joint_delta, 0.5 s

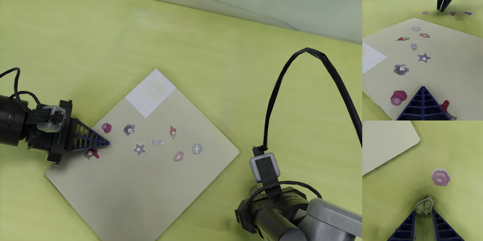R joints -33 -58 67 -127 -24 67 -37, 259 -150 18, 33 18 -93, 47 -88 -1, 23. L joints -41 55 -85 -52 0 -64 54, 301 171 26, 7 -92 -38, -100 -7 0, 0. Camera 162 -12 823, 26 5 -96, 21 -98 0

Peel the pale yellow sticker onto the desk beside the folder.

R493500494474495536508514
